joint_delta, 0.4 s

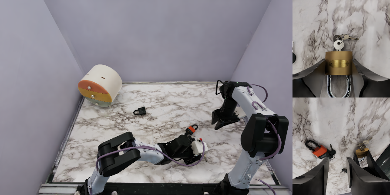R joints -6 107 93 -84 5 76, 303 -315 123, -18 -6 -98, -97 -14 19, 34. L joints -68 118 63 29 10 8, 182 -195 37, 18 -88 -45, -98 -18 -5, 48. Camera -106 35 824, 66 3 -75, 1 -100 -3

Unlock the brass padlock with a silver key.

R474502490531531477499 L509507477521507497455
